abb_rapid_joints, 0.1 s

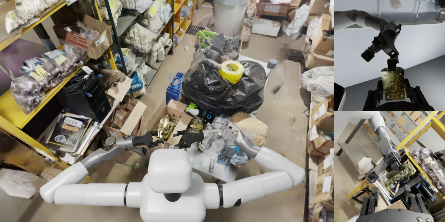R joints 107 75 -107 -124 55 -33 37, 257 -17 302, -13 99 -8, 68 15 71, 48. L joints -38 91 49 -131 81 10 47, 268 64 311, 8 -98 20, 98 4 -17, 40. Camera -159 11 1185, 56 2 -83, 1 -100 -1
T_ROB_R: MoveAbsJ [106.6,75.4,-107.0,-124.5,54.5,-32.6,37.1], vmax, fine, tool0;
T_ROB_R: g_MoveTo 48.3;
T_ROB_L: MoveAbsJ [-37.6,90.9,49.3,-131.4,81.3,9.8,47.0], vmax, fine, tool0;
T_ROB_L: g_MoveTo 39.8;

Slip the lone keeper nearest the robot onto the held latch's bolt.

T_ROB_R: MoveAbsJ [110.9,78.5,-109.0,-123.0,41.8,-39.1,40.2], vmax, fine, tool0;
T_ROB_L: g_MoveTo 0.0;
